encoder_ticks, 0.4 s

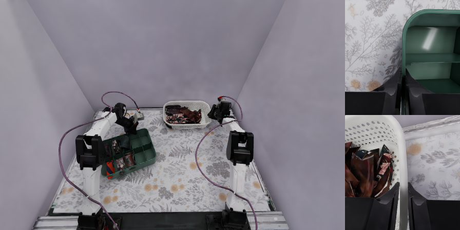R joints -7 140 110 -3 -15 14, 646 -332 70, 84 16 -52, -3 -94 -34, 11. L joints -5 137 123 -63 34 59, 491 197 69, 14 -58 -80, -93 -36 10, 2. Camera -59 -36 854, 67 -2 -74, -2 -100 0
1969,3637,3305,2008,1877,2208,11,1996,3604,3444,1327,2439,2719,2

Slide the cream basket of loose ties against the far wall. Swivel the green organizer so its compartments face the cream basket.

1972,3673,3373,1967,1889,2223,3,1926,3597,3434,1257,2479,2821,0
